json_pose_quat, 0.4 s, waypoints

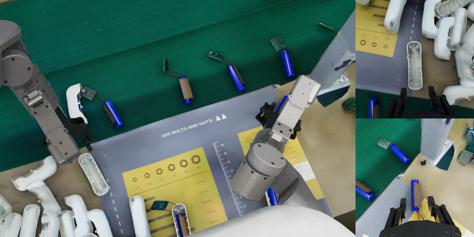R 324 -288 54, 48 -55 -68, -75 -66 0, 39. L 376 147 63, -45 -11 -88, -24 97 0, 40. Camera 124 15 889, 29 -10 -95, -32 -95 0
{"right": {"position": [0.324, -0.288, 0.054], "rotation": [0.165, 0.836, -0.376, 0.363], "gripper": 0.039}, "left": {"position": [0.376, 0.147, 0.063], "rotation": [0.238, 0.119, -0.963, 0.030], "gripper": 0.040}}

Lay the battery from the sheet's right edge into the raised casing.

{"right": {"position": [0.338, -0.299, 0.021], "rotation": [0.174, 0.829, -0.391, 0.359], "gripper": 0.034}, "left": {"position": [0.365, 0.141, 0.025], "rotation": [0.238, 0.106, -0.965, 0.027]}}
